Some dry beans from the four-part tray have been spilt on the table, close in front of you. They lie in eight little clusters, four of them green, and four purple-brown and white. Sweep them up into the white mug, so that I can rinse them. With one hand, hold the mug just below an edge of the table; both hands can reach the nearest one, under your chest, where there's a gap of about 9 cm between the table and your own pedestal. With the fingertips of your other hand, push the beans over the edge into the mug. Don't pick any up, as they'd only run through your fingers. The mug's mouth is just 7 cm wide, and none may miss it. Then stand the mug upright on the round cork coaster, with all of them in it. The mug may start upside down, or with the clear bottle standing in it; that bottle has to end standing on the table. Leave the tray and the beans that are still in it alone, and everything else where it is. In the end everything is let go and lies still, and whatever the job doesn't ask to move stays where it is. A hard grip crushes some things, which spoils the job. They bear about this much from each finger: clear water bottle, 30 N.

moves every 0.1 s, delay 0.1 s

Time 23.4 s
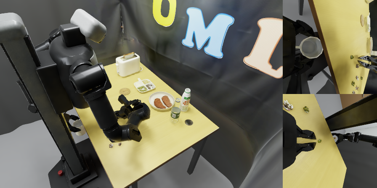C540 R440731460417555510512500599011e473667377 L385761464569571515521500402080e320639478

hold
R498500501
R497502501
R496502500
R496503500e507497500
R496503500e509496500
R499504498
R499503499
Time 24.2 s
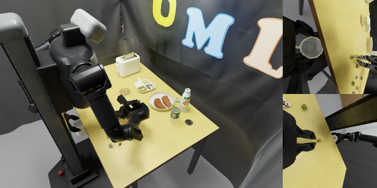C540 R438732460417555511512500599011e475666377 L385761464569571515521500402080e320639478

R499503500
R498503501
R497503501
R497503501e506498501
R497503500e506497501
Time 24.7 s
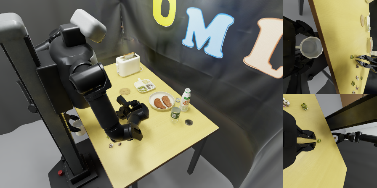C540 R437733460417554511513500599011e475666377 L385761464569571515521500402080e320639478

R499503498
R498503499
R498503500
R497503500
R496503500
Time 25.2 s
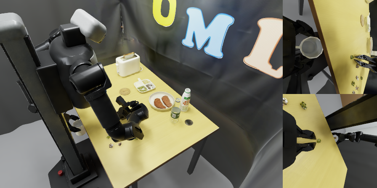C540 R436735460417555511512500599011e476666378 L385761464569571515521500402080e320639478

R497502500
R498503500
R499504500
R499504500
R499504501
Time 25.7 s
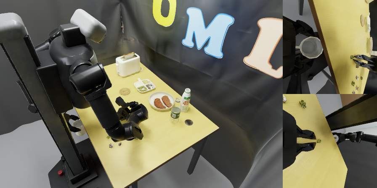C540 R435736460417555510512500599011e475666378 L385761464569571515521500402080e320639478

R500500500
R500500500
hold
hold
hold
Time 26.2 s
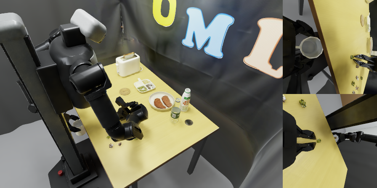C540 R435736460417555511512500599011e475667378 L385761464569571515521500402080e320639478

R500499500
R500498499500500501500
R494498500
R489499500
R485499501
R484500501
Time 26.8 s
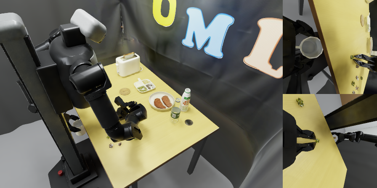C540 R432735460417554511512500599011e474667378 L385761464569571515521500402080e320639478

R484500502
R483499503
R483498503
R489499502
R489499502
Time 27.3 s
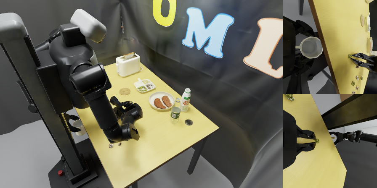C540 R425736461417554510512500599011e471668377 L385761464569571515521500402080e320639478

R487500502
R483499502
R483499502
R484498503
R484498503
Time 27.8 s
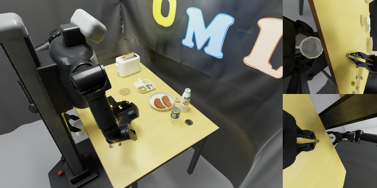C540 R418736462417554510512500599011e469669377 L385761464569571515521500402080e320639478

R484499503
R489499502
R489499501
R487499502
R483499502
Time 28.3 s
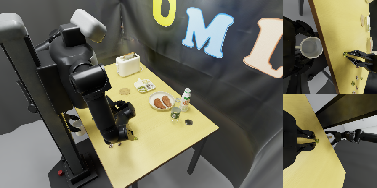C540 R412736463417554510512500599011e466670377 L385761464569571515521500402080e320639478

R483498503
R484499503
R483498503
R483499502
R489498502
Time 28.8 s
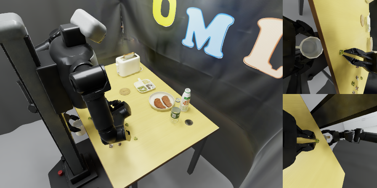C540 R405736464417554510512500599011e463671377 L385761464569571515521500402080e320639478

R489499502
R487499503
R483498502
R484499502
R484499502
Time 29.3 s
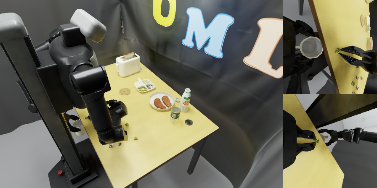C540 R399736464417554510512500599011e460671377 L385761464569571515521500402080e320639478

R484499503
R483498503
R489498502
R489498502
R488500503
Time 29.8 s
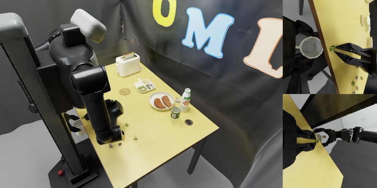C540 R393736465417554510513500599011e457672378 L385761464569571515521500402080e320639478

R483499503
R483499502
R484499502
R484498502501501500500
R484498503
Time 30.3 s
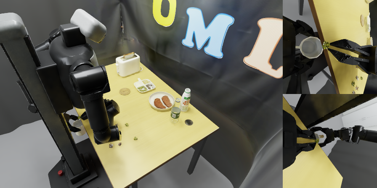C540 R385736466417555511513499599011e454673379 L385761464569571515521500402080e320639478

R488498501
R491499502500500501510
R491500502500500501510
R510486495500501505508
R532473489501502509500
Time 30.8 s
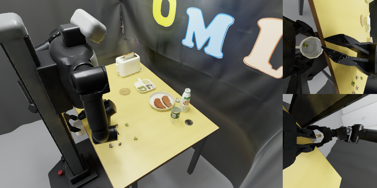C540 R381732466415551511513500599020e453672377 L385761464569571515521500402080e320639478

R547471487502504510491
R547470488503504510490
R547470488502504510492
R547470488502504510500
R546470488502503510500
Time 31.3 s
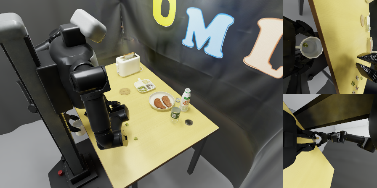C540 R404716459407532518519500598011e462668368 L385761464569571515521500402080e320639478

R546470488502503509500
R529484494501502505500
R512497498
hold
hold
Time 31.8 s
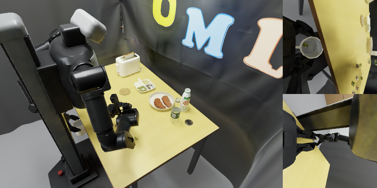C540 R415709455405524521521500598011e469664363 L385761464569571515521500402080e320639478

hold
R514509499500501497500e505498499
R549531492498503490500e516494500
R592551482495505482500e528488499
R620554474493507478500e534484500
R616540472494507479500e531483500
R581522479496506486500e521487499
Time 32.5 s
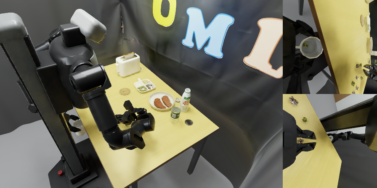C540 R456728446417550525528500596011e477660364 L385761464569571515521500402080e320639478

R536508491498503494500e509494499
R508502498
hold
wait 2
R496504501
R492509502
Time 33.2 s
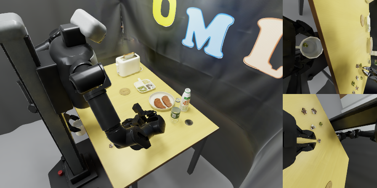C540 R465731444420555526531500595011e481658364 L385761464569571515521500402080e320639478

R489511503
R488512502
R489511502
R487507502
R485502503
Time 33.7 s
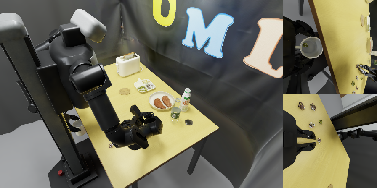C540 R460736446421555526531499595011e479660365 L385761464569571515521500402080e320639478

R483500504
R483500504
R484500504
R484500504
R483500504
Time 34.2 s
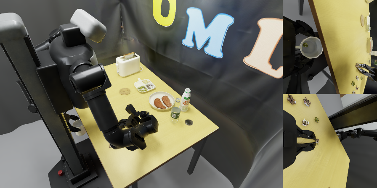C540 R453736448421555526531500595011e477661364 L385761464569571515521500402080e320639478

R484500503
R485499504500499501500
R484500504
R483500505
R483500504500499500500
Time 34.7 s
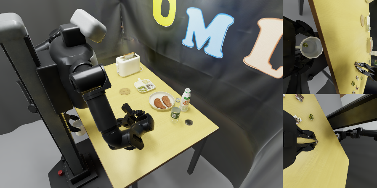C540 R446736450420554526530500595011e475662364 L385761464569571515521500402080e320639478

R483499504
R483499504
R483500504
R485499504
R485499504
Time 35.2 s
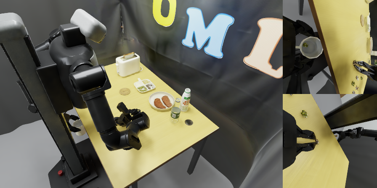C540 R440736452420555525530500596011e472663364 L385761464569571515521500402080e320639478

R484500504500499501500
R483500504
R483499504
R483499504
R483499504
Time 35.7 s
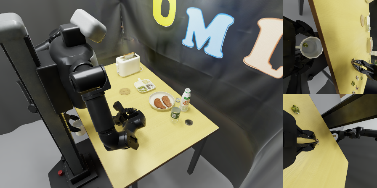C540 R433736454420555524529500596011e470664364 L385761464569571515521500402080e320639478

R483499504500499500500
R485499503
R485499504
R484500504
R482499504
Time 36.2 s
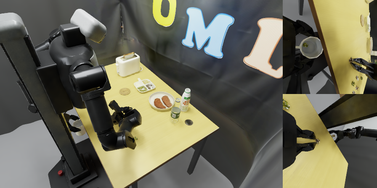C540 R426736456420555524528500596011e467665365 L385761464569571515521500402080e320639478

R483499504
R483499504500499501500e498502503
R483499504
R484499504
R487499504
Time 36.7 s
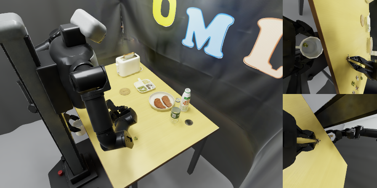C540 R419736458419555523527500596011e465666366 L385761464569571515521500402080e320639478

R485499503
R484499503500499500500
R482499504
R483499504
R483499504
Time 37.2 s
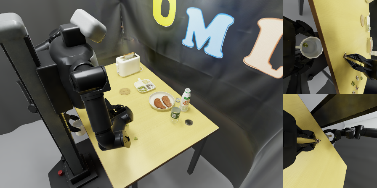C540 R412736460419555522526500597011e462667367 L385761464569571515521500402080e320639478

R483499503
R483498504
R485499503500499501500
R485499503
R485500503
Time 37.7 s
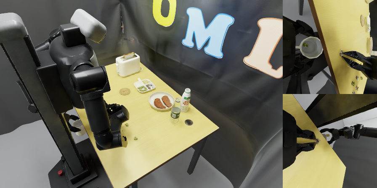C540 R405736462419554522525499597011e459669368 L385761464569571515521500402080e320639478

R484500503
R483499503
R483499503
R483499504500499500500
R483498504
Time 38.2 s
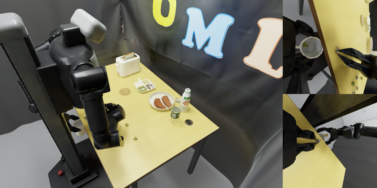C540 R398736464419555521525500597011e456670370 L385761464569571515521500402080e320639478

R485498503
R485499502
R484499503
R482499503
R483499503
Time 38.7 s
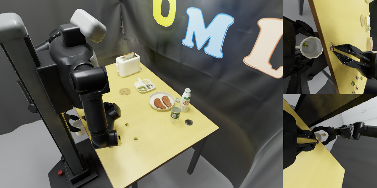C540 R391736465419555521524499597011e453671371 L385761464569571515521500402080e320639478

R483499503
R483500503500499501500
R483500503
R486500502
R488499502499500500510
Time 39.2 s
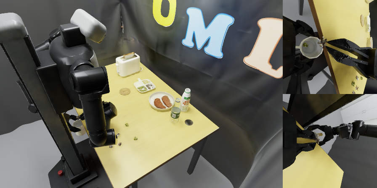C540 R384736467418554520523499597011e450672373 L385761464569571515521500402080e320639478

R488500501499500500510
R509485495502501505508
R530472488503503510500
R547472486502504509491
R545470487503503509490
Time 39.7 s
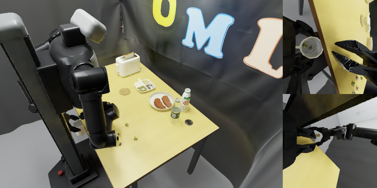C540 R391727464413544523526500597019e454670368 L385761464569571515521500402080e320639478

R545469487503503510492
R546470487503504510500
R546470487503504510500
R545470486503503509500
R527484492501502505500
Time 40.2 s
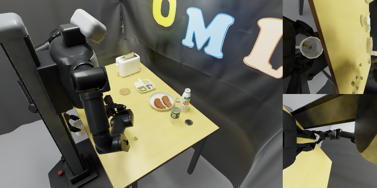C540 R413709457408525530531500595011e462664360 L385761464569571515521500402080e320639478

R510497497
hold
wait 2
R502503498499502500500e498498496
R507510494498508500500e495493486
R515520488496516499500e490486474
